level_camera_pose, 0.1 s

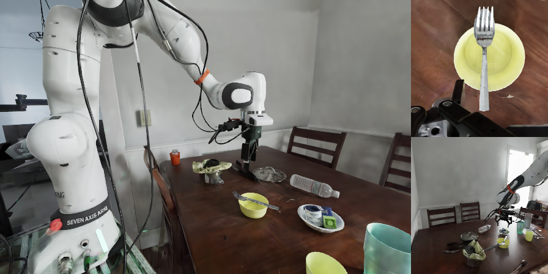R 167 258 609, -3 100 1, 51 0 86, 88. Camera 458, -1 22 98, 100 4 0
R542565402497600501551500586088

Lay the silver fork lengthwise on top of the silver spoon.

done
